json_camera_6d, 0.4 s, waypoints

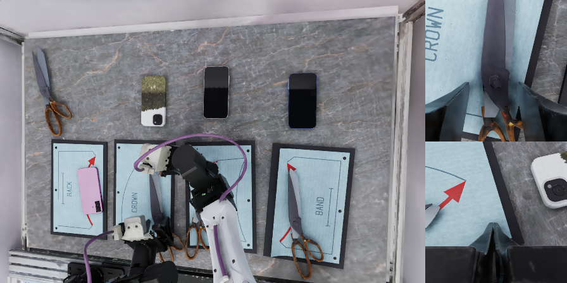R -137 30 695, -79 -27 55, 27 -96 -7, 0. L -163 234 705, -1 -69 72, 97 -18 -16, 54. Camera 681, -19 3 -98
{"right": {"position": [-0.137, 0.030, 0.695], "rotation": [-0.549, -0.090, -0.831, 0.270, -0.960, -0.074], "gripper": 0.000}, "left": {"position": [-0.163, 0.234, 0.705], "rotation": [-0.241, -0.698, -0.674, 0.970, -0.179, -0.161], "gripper": 0.054}}

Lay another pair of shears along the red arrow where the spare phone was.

{"right": {"position": [-0.142, 0.031, 0.670], "rotation": [-0.534, -0.050, -0.844, 0.264, -0.958, -0.109], "gripper": 0.000}, "left": {"position": [-0.172, 0.225, 0.655], "rotation": [-0.260, -0.689, -0.676, 0.965, -0.185, -0.183], "gripper": 0.055}}
